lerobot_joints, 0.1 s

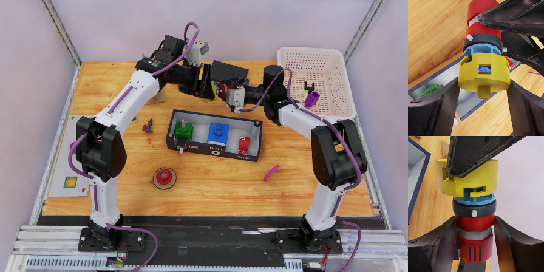R joints 18 107 69 18 -54 -69, 453 -36 200, 28 94 -20, 63 -2 78, 44. L joints -24 114 108 -40 30 -7, 423 17 223, 34 -70 -63, -59 -68 44, 58. Camera -171 17 974, 50 1 -87, 1 -100 0
{"right_j1.pos": 17.9, "right_j2.pos": 106.7, "right_j3.pos": 69.2, "right_j4.pos": 18.1, "right_j5.pos": -54.3, "right_j6.pos": -69.3, "right_grip.pos": 52, "left_j1.pos": -24.5, "left_j2.pos": 113.7, "left_j3.pos": 107.6, "left_j4.pos": -40.2, "left_j5.pos": 29.9, "left_j6.pos": -6.6, "left_grip.pos": 68}

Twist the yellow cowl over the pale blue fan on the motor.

{"right_j1.pos": 18.3, "right_j2.pos": 106.6, "right_j3.pos": 69.0, "right_j4.pos": 18.3, "right_j5.pos": -55.3, "right_j6.pos": -69.3, "right_grip.pos": 0, "left_j1.pos": -24.5, "left_j2.pos": 113.6, "left_j3.pos": 107.6, "left_j4.pos": -38.7, "left_j5.pos": 29.2, "left_j6.pos": -6.8, "left_grip.pos": 21}
